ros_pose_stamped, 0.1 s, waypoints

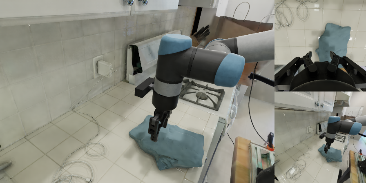R 433 164 132, -1 0 -100, -1 -100 0, 70. Camera 319 571 515, 39 -77 -50, -87 -49 8
pose: {position: {x: 0.4331, y: 0.1637, z: 0.1321}, orientation: {x: 1.000, y: -0.004, z: -0.003, w: 0.001}}
gripper: {position: 0.0700}

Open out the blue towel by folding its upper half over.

pose: {position: {x: 0.4334, y: 0.1625, z: 0.1141}, orientation: {x: 1.000, y: -0.008, z: -0.002, w: 0.001}}
